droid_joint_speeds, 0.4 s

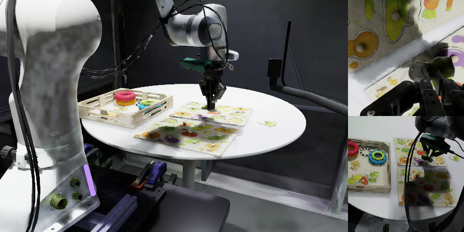R joints -3 35 -10 -108 6 141 20, 623 -130 61, 0 0 -100, 56 83 0, 12. Camera -346 -408 371, 86 38 -33, 40 -92 0

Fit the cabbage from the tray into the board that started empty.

[0.01, 0.11, -0.08, 0.12, 0.08, -0.01, 0.32, 1.00]
